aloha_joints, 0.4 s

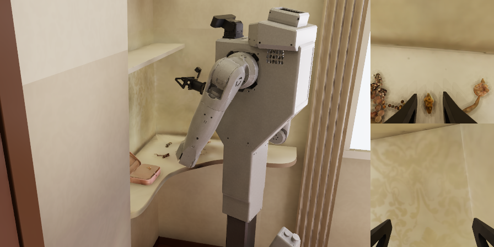R joints 11 -13 5 130 -25 -12 -4, 537 -172 420, 94 21 26, 27 -94 -20, 90. L joints 22 9 -67 -87 20 40 -5, 453 -265 32, 44 -60 -67, -86 -50 -11, 28. Camera -704 1462 891, 56 -76 -34, -81 -59 0
[0.376, 0.165, -1.167, -1.516, 0.354, 0.703, -0.092, 0.31, 0.189, -0.234, 0.086, 2.276, -0.437, -0.209, -0.067, 1.00]

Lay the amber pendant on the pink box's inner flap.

[0.379, 0.164, -1.173, -1.494, 0.355, 0.680, -0.085, 0.31, 0.189, -0.234, 0.086, 2.276, -0.437, -0.209, -0.067, 0.99]
